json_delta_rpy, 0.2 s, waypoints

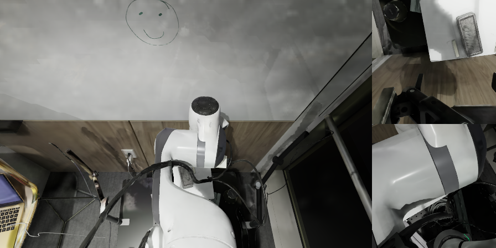R 318 -66 317, 5 -5 -100, 11 99 -4, 88. Camera -2 6 1054, 54 -1 -84, -2 -100 0

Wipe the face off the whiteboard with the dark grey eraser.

{"arm": {"position": {"x": -0.9, "y": 29.1, "z": -76.4}, "rotation": {"roll": 1.1, "pitch": 16.1, "yaw": 7.8}}}
